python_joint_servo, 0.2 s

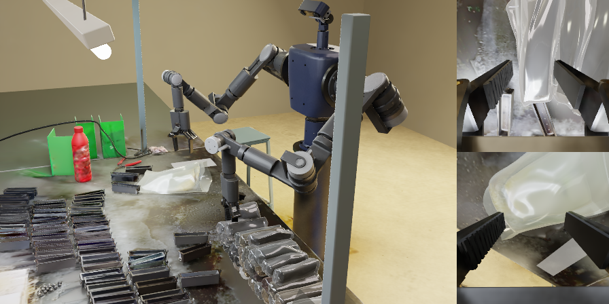R joints -59 63 89 -102 34 136 -30, 441 -416 171, -7 2 -100, 64 -76 -6, 74. L joints -141 -76 -32 84 -52 -104 -57, 424 166 87, -5 -1 -100, -3 100 -1, 55. Camera 984 1681 956, -32 -88 -34, -94 34 0
right.servo_j([-1.023, 1.108, 1.551, -1.788, 0.593, 2.368, -0.519])
right.gripper.move(0.074)
left.servo_j([-2.469, -1.328, -0.558, 1.473, -0.912, -1.819, -0.991])
left.gripper.move(0.055)

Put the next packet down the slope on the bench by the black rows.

left.servo_j([-2.472, -1.331, -0.555, 1.465, -0.913, -1.821, -0.996])
left.gripper.move(0.054)
